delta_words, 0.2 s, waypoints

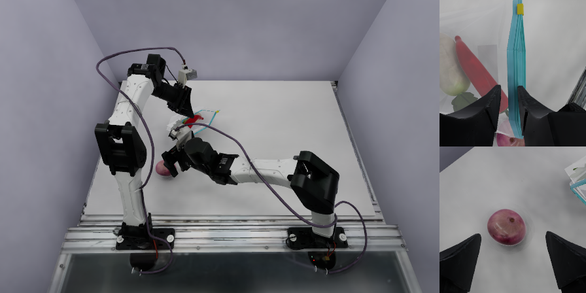R -165 710 374, -77 37 53, 60 14 78, 83. L -113 671 540, 73 68 12, 53 -44 -72, 22. Camera 856, 0 86 50, 100 0 0

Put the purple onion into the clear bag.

R left 2 down 34 near 8 tipaway 1 ccw 4 tipright 6 open 6 L right 0 close 5
